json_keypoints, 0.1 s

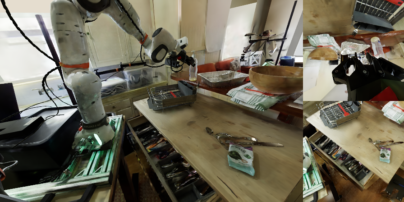R 643 270 351, 72 28 -63, -30 95 8, 38. Camera 277 -549 500, 6 90 -43, 99 -11 -11
{"arm": {"points": [556.1, 237.0, 426.7, 651.7, 242.5, 348.7, 634.3, 298.0, 353.1]}}

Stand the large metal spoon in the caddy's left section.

{"arm": {"points": [583.3, 209.3, 401.6, 675.1, 208.0, 318.9, 661.8, 264.6, 323.9]}}
